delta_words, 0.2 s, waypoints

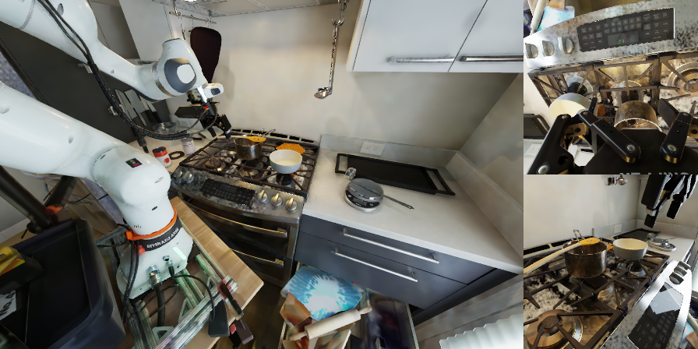R -183 298 688, 25 96 12, -82 14 55, 89. Camera 570, -1 59 81, 100 2 0

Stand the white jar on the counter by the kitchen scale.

R left 72 down 20 away 82 tipaway 1 ccw 12 tipleft 2
